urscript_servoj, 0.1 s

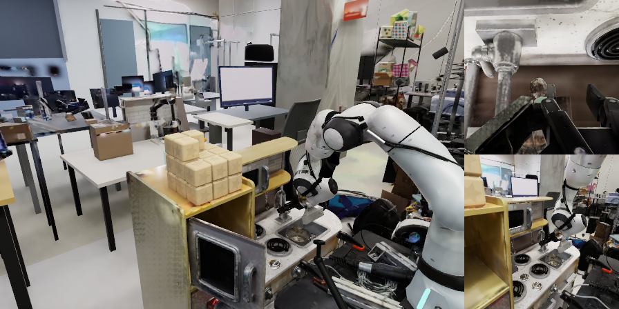R joints 8 53 -21 -102 150 152 -143, 699 -143 128, 76 0 -65, -1 100 0, 38. Camera -146 862 863, 73 -60 -33, -63 -78 0
servoj([0.1434, 0.9278, -0.3662, -1.7752, 2.6107, 2.6455, -2.5037])
rq_move(144)

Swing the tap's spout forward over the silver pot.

servoj([0.1346, 0.9980, -0.3602, -1.6461, 2.6224, 2.6925, -2.4691])
rq_move(145)
